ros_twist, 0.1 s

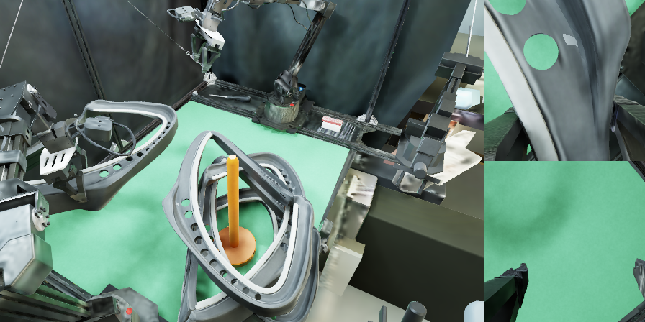R 196 -214 305, 30 38 -87, 79 -62 0, 75. L 167 295 234, -23 -3 -97, -71 69 14, 54. Camera -335 523 723, 34 -65 -68, -89 -47 1

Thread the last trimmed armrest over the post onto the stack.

right_twist: {linear: {x: 0.000, y: 0.000, z: 0.000}, angular: {x: 0.00, y: 0.00, z: 0.00}}
right_gripper: {position: 0.075}
left_twist: {linear: {x: -0.139, y: -0.001, z: 0.160}, angular: {x: -0.07, y: 0.05, z: 0.17}}
left_gripper: {position: 0.014}
